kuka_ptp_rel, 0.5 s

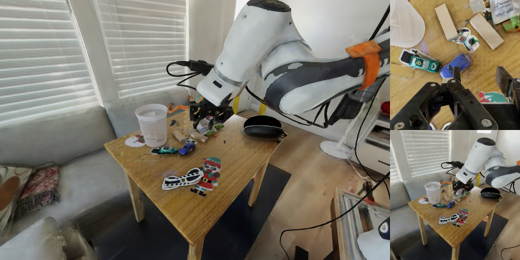R joints 16 -2 -1 -121 -24 140 -102, 618 127 115, 44 -14 -89, -66 -72 -22, 49. Camera 384 514 376, 48 -70 -52, -82 -57 1

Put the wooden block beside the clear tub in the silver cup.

PTP_REL {A1 -0.06, A2 3.75, A3 -0.66, A4 4.45, A5 -1.83, A6 0.59, A7 -11.05}
GRIP(49.8)
